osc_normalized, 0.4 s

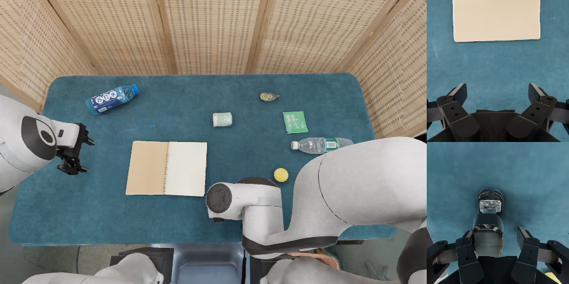R 230 -122 23, 3 -35 -94, 99 10 0, 54. L 367 427 138, 0 -17 -99, -100 0 0, 85. Camera 142 8 875, 37 0 -93, 3 -100 1

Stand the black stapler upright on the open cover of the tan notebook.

[-0.030, -0.004, -0.003, -0.002, 0.004, -0.002, 0.83, 0.000, 0.000, 0.000, 0.000, 0.000, 0.000, -1.00]
